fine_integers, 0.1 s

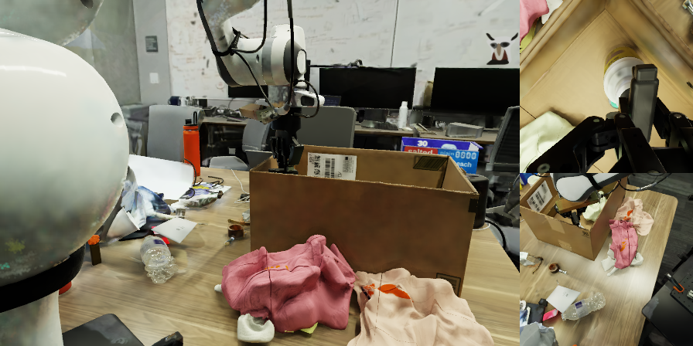R 647 291 236, 0 0 -100, 36 93 0, 27. Camera 8 -257 469, 68 68 -27, 71 -71 0
64681,29128,23586,5732,30840,-4,2652

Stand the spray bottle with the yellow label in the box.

64517,28968,23285,5728,30901,-77,0
